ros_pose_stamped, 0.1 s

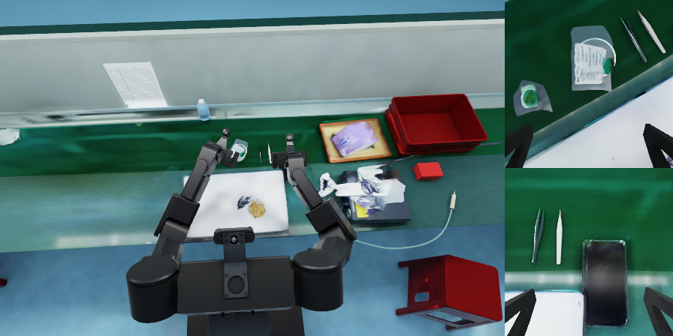R 547 -217 104, 57 2 -82, 3 -100 0, 98. L 557 49 134, 44 -24 -87, -47 -88 1, 99. Camera -90 -30 1234, 47 -3 -88, -5 -100 0
right_pose: {position: {x: 0.5469, y: -0.2173, z: 0.1045}, orientation: {x: -0.954, y: -0.016, z: -0.299, w: 0.006}}
right_gripper: {position: 0.0984}
left_pose: {position: {x: 0.5571, y: 0.0492, z: 0.1342}, orientation: {x: 0.938, y: -0.233, z: 0.249, w: 0.066}}
left_gripper: {position: 0.0986}

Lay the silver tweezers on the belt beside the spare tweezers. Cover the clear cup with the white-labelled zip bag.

finished: true
